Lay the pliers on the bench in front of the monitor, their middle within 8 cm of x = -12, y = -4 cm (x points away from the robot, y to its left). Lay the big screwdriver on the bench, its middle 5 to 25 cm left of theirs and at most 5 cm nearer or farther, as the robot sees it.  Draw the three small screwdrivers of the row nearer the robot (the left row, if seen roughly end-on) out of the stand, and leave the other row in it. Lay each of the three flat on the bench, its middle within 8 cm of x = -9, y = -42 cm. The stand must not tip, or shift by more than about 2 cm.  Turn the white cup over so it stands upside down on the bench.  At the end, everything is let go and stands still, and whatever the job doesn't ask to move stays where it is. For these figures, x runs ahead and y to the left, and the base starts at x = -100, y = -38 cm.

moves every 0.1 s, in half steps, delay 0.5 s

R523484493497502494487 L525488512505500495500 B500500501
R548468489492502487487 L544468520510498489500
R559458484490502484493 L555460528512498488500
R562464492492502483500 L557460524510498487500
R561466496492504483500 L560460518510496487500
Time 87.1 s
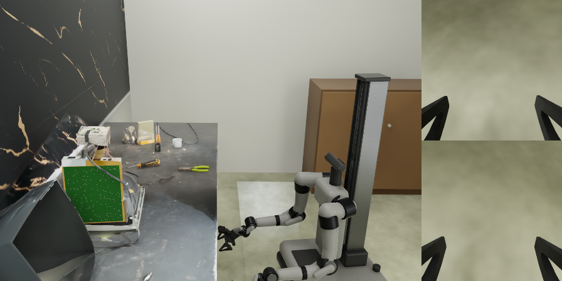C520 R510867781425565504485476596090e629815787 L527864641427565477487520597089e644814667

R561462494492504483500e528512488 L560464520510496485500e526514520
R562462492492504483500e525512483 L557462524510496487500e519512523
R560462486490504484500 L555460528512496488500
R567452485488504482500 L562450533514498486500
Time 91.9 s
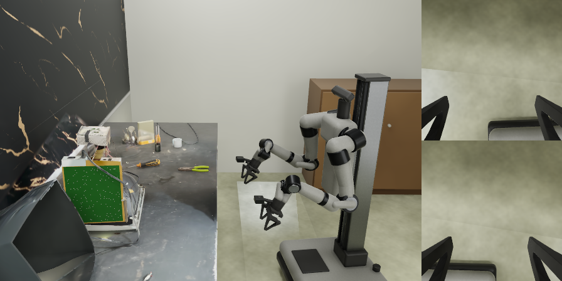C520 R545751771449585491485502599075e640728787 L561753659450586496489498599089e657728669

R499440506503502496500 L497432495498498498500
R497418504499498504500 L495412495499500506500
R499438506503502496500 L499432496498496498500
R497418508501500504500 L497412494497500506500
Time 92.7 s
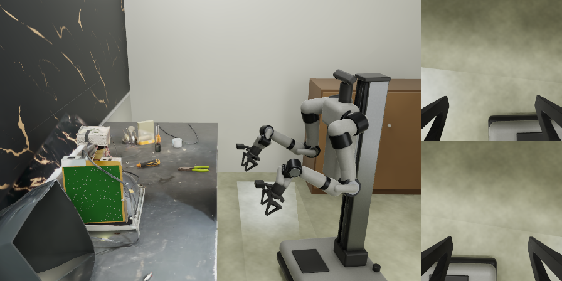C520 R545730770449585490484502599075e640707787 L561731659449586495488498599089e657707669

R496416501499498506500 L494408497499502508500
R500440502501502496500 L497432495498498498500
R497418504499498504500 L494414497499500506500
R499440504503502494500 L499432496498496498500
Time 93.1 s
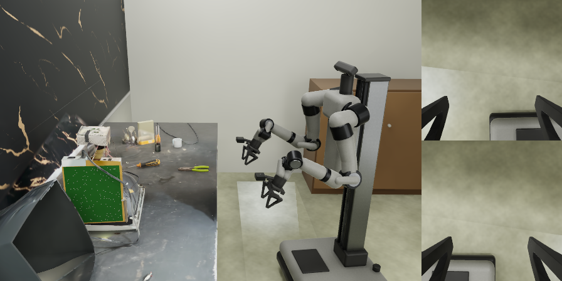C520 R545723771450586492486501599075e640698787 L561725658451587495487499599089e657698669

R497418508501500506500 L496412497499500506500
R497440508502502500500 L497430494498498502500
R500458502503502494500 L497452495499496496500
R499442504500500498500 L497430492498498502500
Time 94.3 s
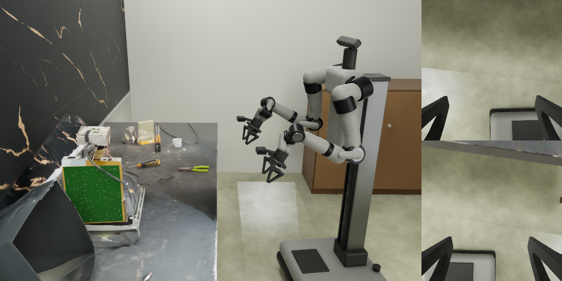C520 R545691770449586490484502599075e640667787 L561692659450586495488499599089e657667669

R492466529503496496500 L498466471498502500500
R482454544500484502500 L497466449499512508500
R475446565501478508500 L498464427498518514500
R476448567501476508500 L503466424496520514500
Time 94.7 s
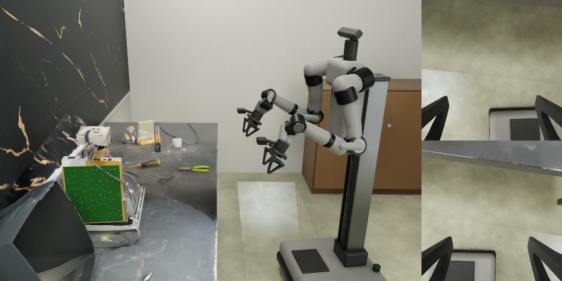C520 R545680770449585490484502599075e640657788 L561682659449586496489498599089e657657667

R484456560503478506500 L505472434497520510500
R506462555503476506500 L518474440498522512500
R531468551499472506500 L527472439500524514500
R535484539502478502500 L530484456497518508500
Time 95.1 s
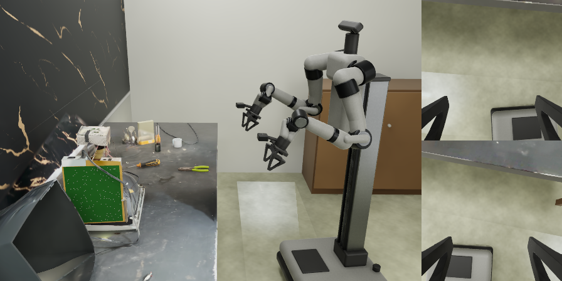C520 R543676776451586487479503598075e639649795 L561678653447585499493497600089e660649661

R549498523502478502500 L539486481499518506500
R558492516497476504500e574450547 L546480488503518510500
R565500523502478502500e577450539 L551482481499516508500
R547508509500484498500 L535492497501512504500e545476498
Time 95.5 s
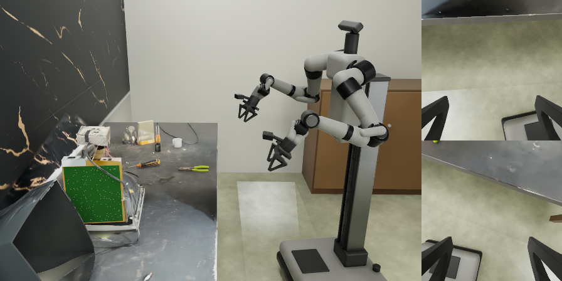C520 R543666789448582477461502592075e643636816 L563672636438578508509498600089e671638644

R525508497500492498500 L528490500501512504500
R505498495 L527486496499512506500
R496488497 L525486493499510506500
R496490499 L523492497499508504500
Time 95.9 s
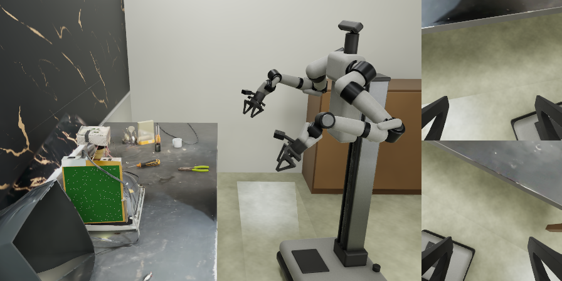C520 R552664796449581470449500586075e654628825 L571668631435575514520499598089e683632641

R496490499e494480511 L517490494497506504500
R496490499e494478513 L513488494
R497496504 L513490496499504504500
R499498504 L513488496499504504500
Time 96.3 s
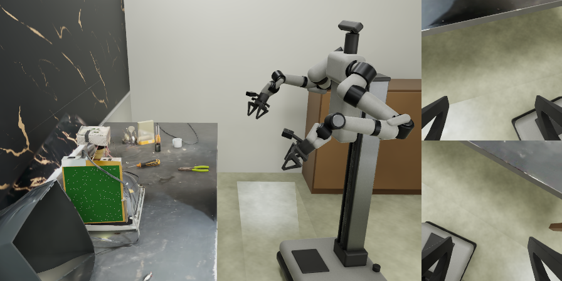C520 R556667795451581468447501585075e659626827 L577667631434572521528497596089e691629641

L513490494499504504500
L509490493
L505492495e502510512
R498496500 L500492498e499510510
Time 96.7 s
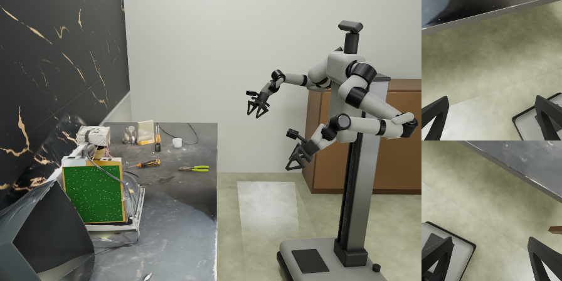C520 R555666794451581467446501584075e659624828 L580666630433571523532498595089e695628643

R498496500 L496488497
R498496500 L496488501
L496490501
L498492502
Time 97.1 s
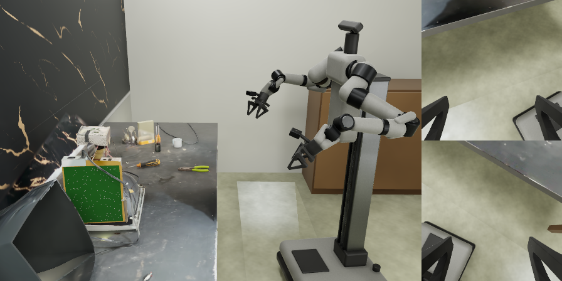C520 R556666795451581468446500584075e659624828 L582666629433570525533499594089e697628644

L498492502
L500496502
L500496500
L500496500
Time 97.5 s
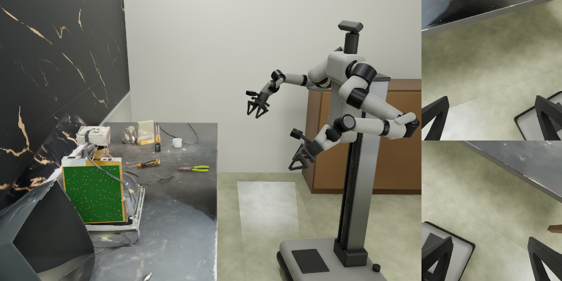C520 R555666795451581468446500584075e659624828 L582666628433570524533499594089e697629645

hold
B505500499
B510500498
B514500498
B518500497
B519500497
B519500497
B519500497
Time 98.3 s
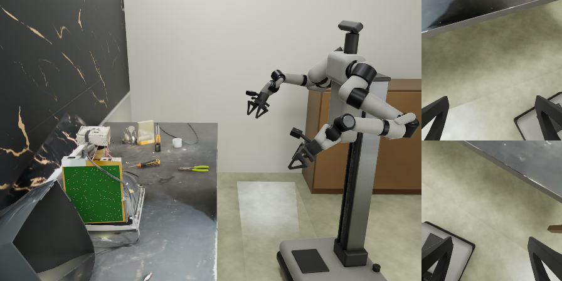C520 R555666795451581468446500584075e658624828 L581665629432570524533499594089e696629645

B519500497
B519500497
B519500497
B519500497
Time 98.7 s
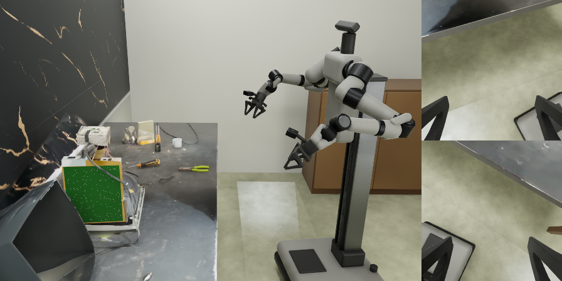C520 R551666795451581468446500584075e655624828 L577665629433570524533499594089e692629644

B519500496
B519500496
B519499496
B519499497
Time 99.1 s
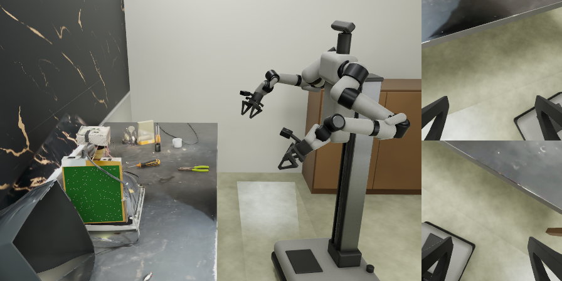C520 R546666795451581469447500585075e650624827 L571665629433570525534499594089e686629643

B519499497
B519499497
B519499497
B519499497
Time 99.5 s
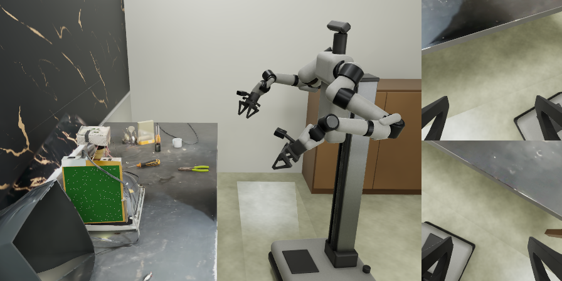C520 R542666795450581469448500585075e646624826 L566665629433570525535499594089e681629643

B519499496
B519499496
B519498497
B519498497
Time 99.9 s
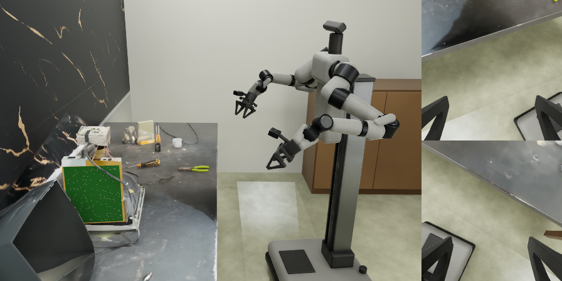C520 R537666795450581469448500586075e641624826 L559665628433570526535499594089e675629642

B519498497
B519498497
B519498496
B519498496
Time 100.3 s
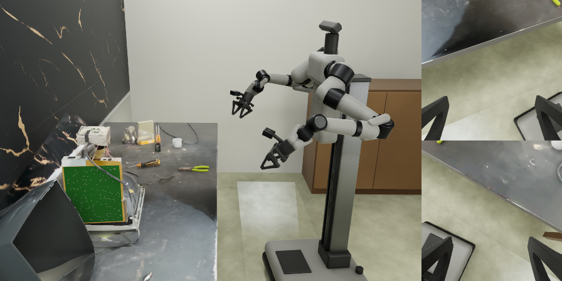C520 R533666795450581470449500586075e638624825 L554665628433570526536499593089e670629641

B519498497
B519498497
B519498497
B519497497
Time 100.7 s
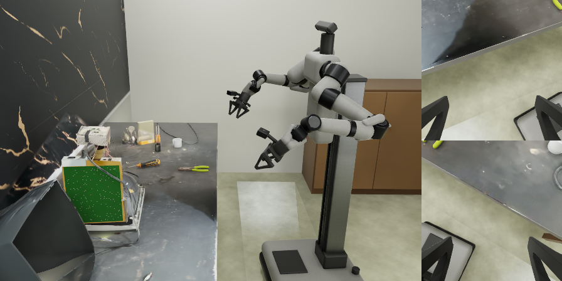C520 R528666795450581470449500586075e633624825 L548665628433570527537499593089e664629640

B519497497
B519497496
B519498496
B519498497
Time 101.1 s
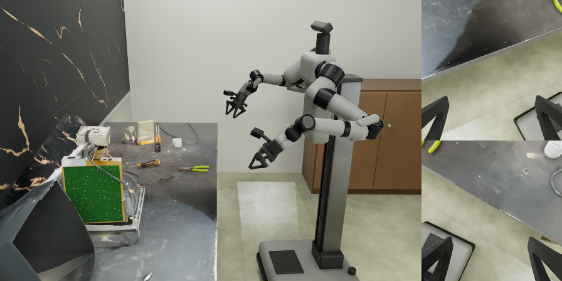C520 R524666795449581470450500587075e629624824 L542665628434570527537499593089e658629639

B519498497
B519498497
B519498497
B519498496
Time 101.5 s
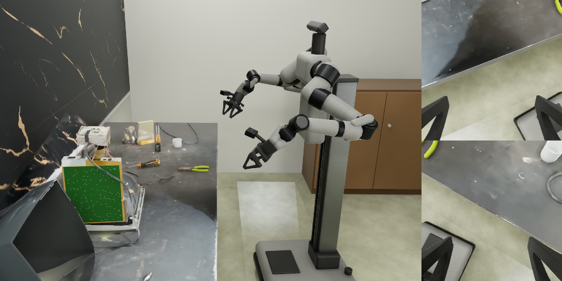C520 R519666796449581471451500587075e624624824 L537665629434570528538499592089e652629639

B519497496
B519497497
B519497497
B519498497
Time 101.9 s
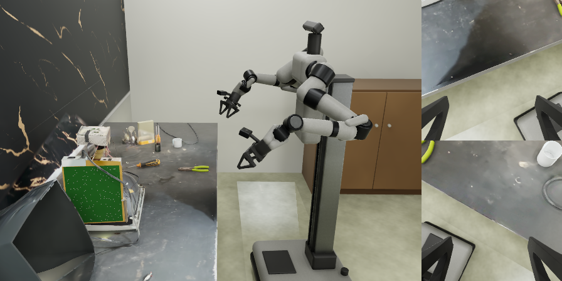C520 R515666796449581471451500587075e620624823 L531665629434570528539499592089e647629638

B519498497
B519498496
B520498496
B520498497
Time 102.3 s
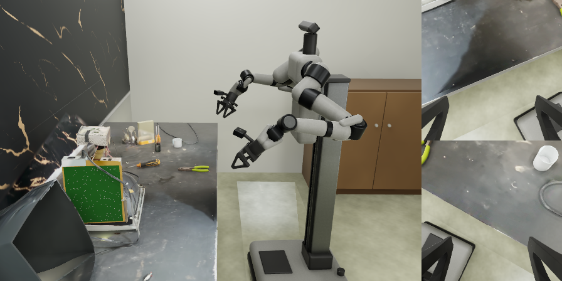C520 R510666797449581471452500588075e616624823 L526665629434570529539499592089e641629638

B520498497
B519497497
B519497496
B519497497
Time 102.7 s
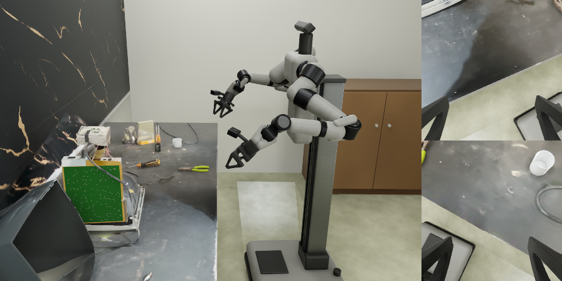C520 R506666797449581472453500588075e611624823 L520665630434570529540499592089e636629637

B519498497
B519498497
B519498496
B519498496
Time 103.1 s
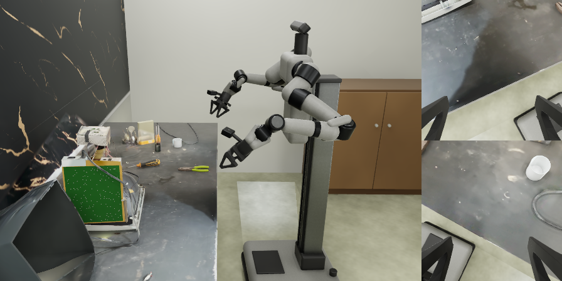C520 R502666797448581472453500588075e608624822 L515665630435570529540499591089e631629637

B519498496
B519498497
B519497497
B519497497
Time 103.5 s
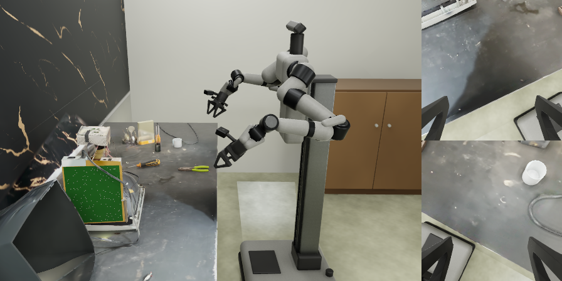C520 R497666798448581473454500589075e603624822 L509665630435570530541499591089e625629637

B520497497
B520498497
B520498497
B519498497
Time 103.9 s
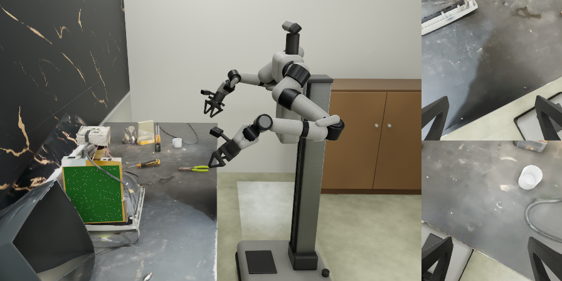C520 R493666798448581473454500589075e599624822 L504665631435570530542499591089e620629636

B519498496
B519498496
B519498496
B519498497
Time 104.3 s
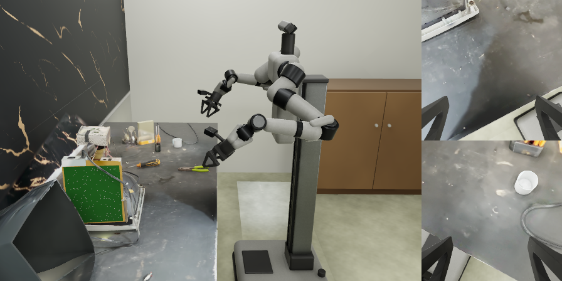C520 R488666799448581473455500589075e594624822 L497665631435570531542499591089e613629636

B519497497
B519497497
B519497497
B519498497
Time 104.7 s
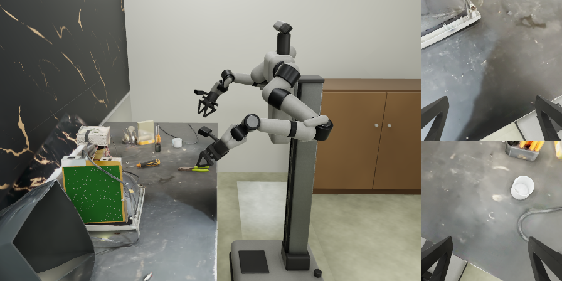C520 R484666800448581474456500590075e590624822 L492665632436570531543499590089e608629636

B520498497
B520498496
B520498496
B519498497
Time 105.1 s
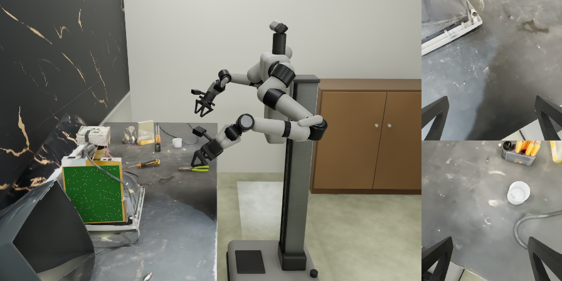C520 R479666800447581474456500590075e586624822 L486665633436570532544499590089e602629635

B519498497
B519498497
B519497496
B519497496
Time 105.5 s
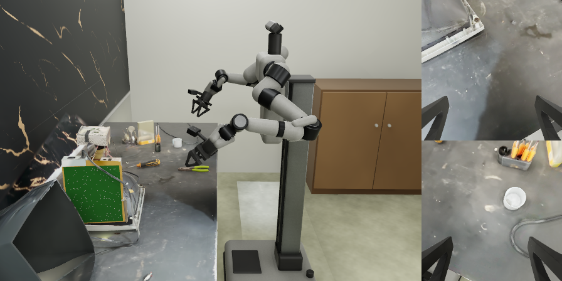C520 R475666801447581474457500590075e582624822 L481665633436570532544499590089e597629635

B519497496
B519498497
B519498497
B520498497
